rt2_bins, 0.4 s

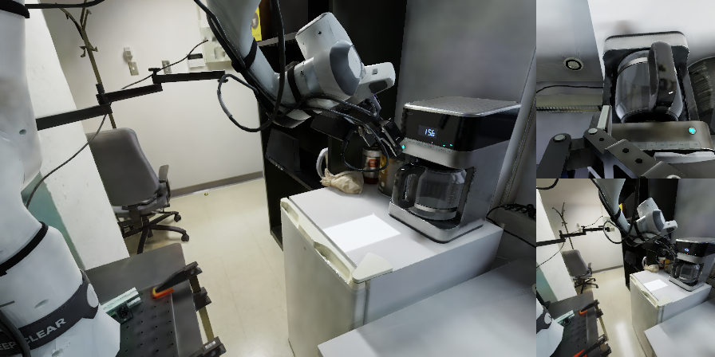R 713 85 283, 57 -4 -82, 6 100 -1, 88. Camera 216 -391 510, 32 85 -41, 92 -39 -8

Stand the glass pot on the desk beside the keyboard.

0 137 134 126 128 124 129 0
